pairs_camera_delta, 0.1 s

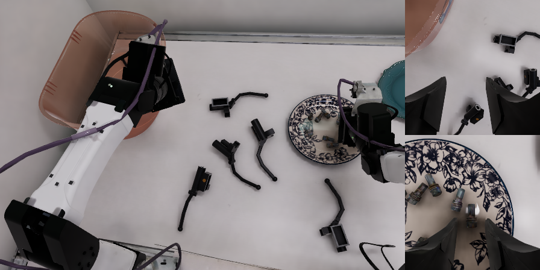R 401 -23 876, 12 -46 88, 99 -5 -17, 34. L -89 -92 779, 5 -26 96, 96 -27 -12, 51. Camera 876, -16 -41 -90

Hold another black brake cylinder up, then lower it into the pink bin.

R: position x=+0 y=+0 z=+0 grip=+1 | L: position x=+21 y=+38 z=-6 rotation rx=-3.8 ry=-1.3 rz=-1.2 grip=+1
